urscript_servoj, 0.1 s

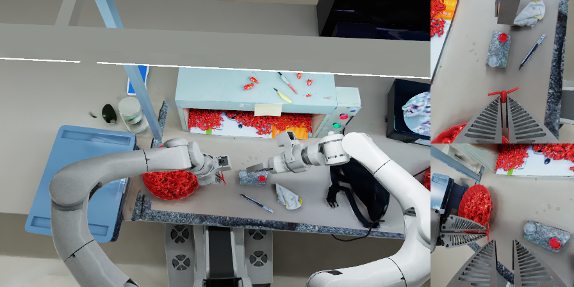R joints 16 -77 -109 -108 137 -58 -12, 451 -132 182, 11 61 -78, 23 -78 -58, 29. L joints -20 37 111 -115 -77 55 -16, 444 -2 118, 7 -28 -96, -100 -9 -5, 8. Camera 73 14 1308, 40 -1 -92, -5 -100 -1
servoj([0.2875, -1.3420, -1.8964, -1.8805, 2.3888, -1.0123, -0.2033]) # right
rq_move(194) # right
servoj([-0.3494, 0.6440, 1.9422, -1.9995, -1.3373, 0.9658, -0.2758]) # left
rq_move(238) # left

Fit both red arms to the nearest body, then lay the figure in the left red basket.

servoj([0.2932, -1.3426, -1.9097, -1.8825, 2.3914, -1.0079, -0.2044]) # right
rq_move(191) # right
servoj([-0.3559, 0.6014, 1.9349, -1.9694, -1.3669, 1.0067, -0.2718]) # left
rq_move(255) # left
